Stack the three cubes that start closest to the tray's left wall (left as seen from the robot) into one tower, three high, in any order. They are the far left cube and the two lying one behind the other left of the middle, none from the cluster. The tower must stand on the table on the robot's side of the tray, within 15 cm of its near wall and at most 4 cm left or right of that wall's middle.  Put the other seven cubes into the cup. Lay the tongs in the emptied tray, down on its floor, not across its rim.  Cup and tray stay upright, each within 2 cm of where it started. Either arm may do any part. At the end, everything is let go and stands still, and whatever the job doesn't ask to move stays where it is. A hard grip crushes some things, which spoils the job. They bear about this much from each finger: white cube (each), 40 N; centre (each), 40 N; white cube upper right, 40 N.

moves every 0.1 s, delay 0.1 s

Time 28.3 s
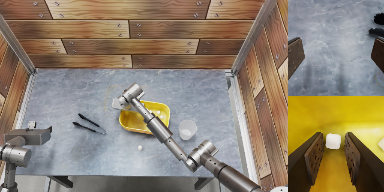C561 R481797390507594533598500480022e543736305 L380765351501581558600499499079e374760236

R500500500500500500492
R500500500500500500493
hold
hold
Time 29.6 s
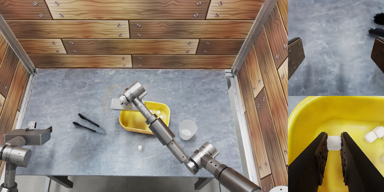C561 R481784384502594534600499499013e546740303 L380765351501581558600499499079e374760236

R518480450497456499506e541529489
R520487449498454499500e543523494
R522493449498454498506
R522496448498455498500
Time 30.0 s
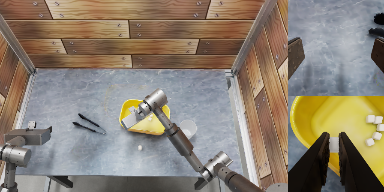C561 R487775362483595525578498563010e561751298 L380765351501581558600499499079e374760236

R520502451498455498500
R518507454497454498506
R510519465498460498500
R503528475498467499500
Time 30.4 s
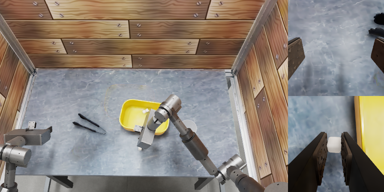C561 R494777342474596507521499598015e575755296 L380765351501581558600499499079e374760236

R499525486499481499500
R498518496499493499500
R498509500
R500503500
